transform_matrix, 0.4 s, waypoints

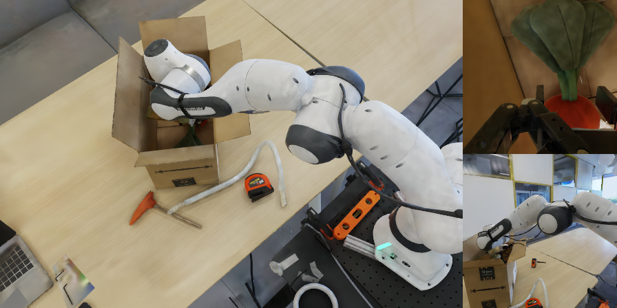R 683 229 85, -16 -7 -98, 80 57 -17, 55. Camera 58 554 1228, 35 -28 -89, -64 -77 -1
matrix: -0.576 0.801 -0.162 0.683 0.816 0.574 -0.068 0.229 0.039 -0.172 -0.984 0.085; gripper: 0.055

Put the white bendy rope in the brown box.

matrix: -0.798 0.589 -0.122 0.671 0.601 0.790 -0.117 0.254 0.028 -0.167 -0.986 0.249; gripper: 0.056
